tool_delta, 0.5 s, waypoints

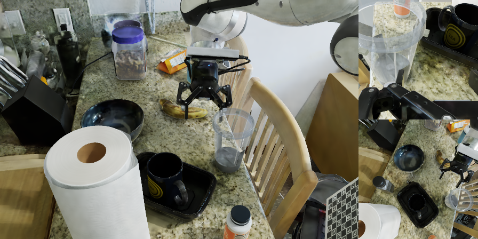R 65 524 630, -5 58 -82, -100 -6 2, 88. Camera 628, 0 63 77, 100 0 0

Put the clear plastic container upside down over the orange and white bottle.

R462425522494543510500
